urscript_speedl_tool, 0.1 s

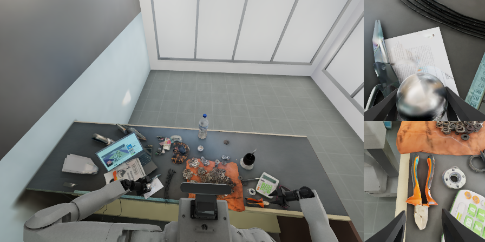R 588 1153 345, -70 71 7, 9 -1 100, 41. L -259 1214 446, 58 78 23, 39 -1 -92, 53. Camera 1247, -1 74 68, 100 1 0

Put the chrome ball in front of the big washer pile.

speedl(in_tool([0.000, 0.000, 0.000, 0.00, 0.00, 0.00]), a=5) # right
rq_move(134) # right
speedl(in_tool([0.053, -0.003, -0.069, 0.00, 0.00, 0.00]), a=5) # left
rq_move(220) # left
